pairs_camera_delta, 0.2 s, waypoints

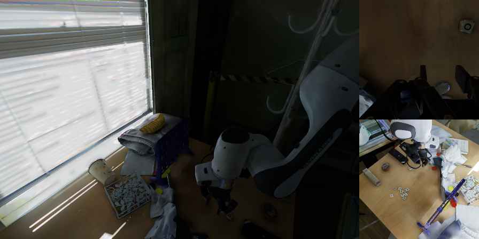R 126 324 645, -6 83 56, 74 41 -53, 45. Camera 697, 4 -84 -53

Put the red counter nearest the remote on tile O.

position x=-39 y=+9 z=-5 rotation rx=-1.5 ry=+1.2 rz=-1.2
